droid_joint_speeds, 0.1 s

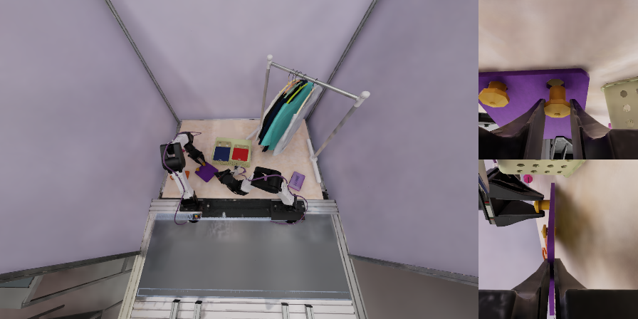R joints 73 123 53 49 34 97, 213 177 54, 76 58 -30, -20 -24 -95, 5. L joints 8 119 83 -68 13 -38, 305 290 35, -20 -26 -94, 75 -67 3, 24. Camera -164 -15 962, 47 3 -88, 1 -100 -3

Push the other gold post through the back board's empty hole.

[0.00, 0.00, 0.00, 0.00, 0.00, 0.00, 1.00, -0.11, -0.24, -0.20, 0.34, -0.28, -0.15, 0.90]
